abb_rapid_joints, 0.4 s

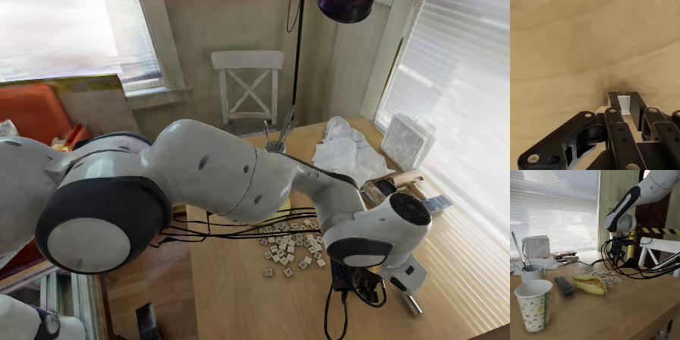R joints -7 58 -18 -74 19 129 8, 699 -250 16, 0 0 -100, 59 81 0, 17. Camera 356 -335 705, 35 62 -71, 86 -51 -3
MoveAbsJ [-6.5,57.7,-18.4,-74.1,19.1,128.9,8.2], vmax, fine, tool0;
g_MoveTo 17.2;

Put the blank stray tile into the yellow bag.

MoveAbsJ [-4.9,54.5,-19.6,-76.4,19.7,127.6,12.2], vmax, fine, tool0;
g_MoveTo 0.4;
